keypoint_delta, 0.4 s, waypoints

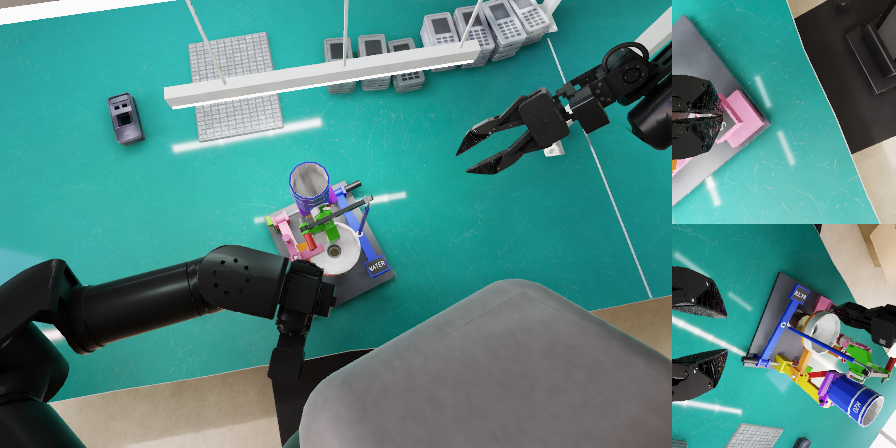R 239 640 302, -70 68 -23, -59 -37 72, 32. L -38 785 65, 5 100 5, -97 4 25, 0. Camera 861, 0 96 27, 100 0 0

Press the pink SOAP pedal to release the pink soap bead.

R500500500 L500509497499500499499500500
